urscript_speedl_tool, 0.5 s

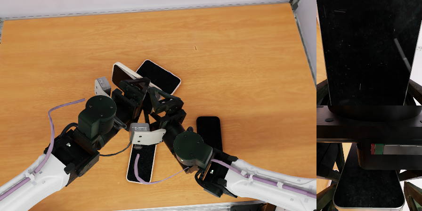R -22 608 233, -53 15 83, 21 -93 30, 81. L -46 613 263, 53 40 74, 23 -92 33, 75. Camera 816, -1 94 35, 100 1 0

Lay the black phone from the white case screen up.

speedl(in_tool([0.000, -0.001, -0.017, 0.00, 0.00, 0.00]), a=5) # right
rq_move(90) # right
speedl(in_tool([0.024, 0.001, 0.013, 0.00, 0.00, -0.01]), a=5) # left
rq_move(91) # left
